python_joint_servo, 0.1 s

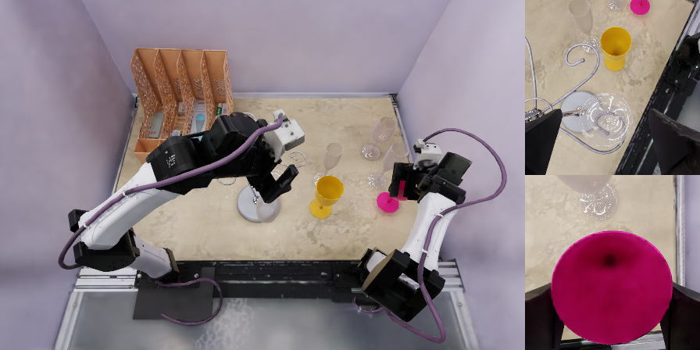R joints -37 60 51 -45 -19 -25, 231 -424 159, 64 -8 -77, -10 -99 2, 79. L joints -64 85 114 -63 -2 0, 163 -22 391, 38 -73 -56, -89 -45 -1, 88. Camera -161 11 951, 49 0 -87, 0 -100 0
right.servo_j([-0.643, 1.041, 0.889, -0.781, -0.328, -0.428])
right.gripper.move(0.079)
left.servo_j([-1.123, 1.479, 1.986, -1.094, -0.027, -0.002])
left.gripper.move(0.088)

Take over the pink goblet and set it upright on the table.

right.servo_j([-0.634, 1.029, 0.850, -0.789, -0.329, -0.417])
right.gripper.move(0.039)
left.servo_j([-1.122, 1.478, 1.981, -1.088, -0.029, -0.016])
left.gripper.move(0.089)
